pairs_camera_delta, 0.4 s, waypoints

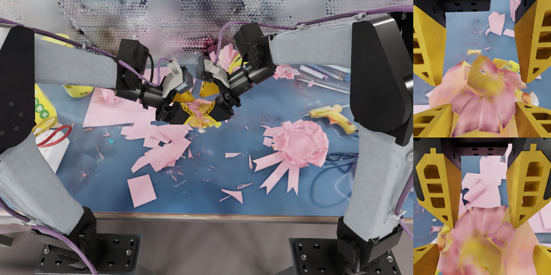R -4 -90 607, -79 43 44, -11 -80 59, 72. L -41 -81 609, 85 22 47, 11 81 -58, 48. Camera 546, -1 -59 -81

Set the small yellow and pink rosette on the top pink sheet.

R: position x=+58 y=-39 z=-41 rotation rx=-0.5 ry=-0.2 rz=-0.4 grip=-1 | L: position x=-22 y=-4 z=+0 rotation rx=+0.4 ry=-0.9 rz=-1.2 grip=-3
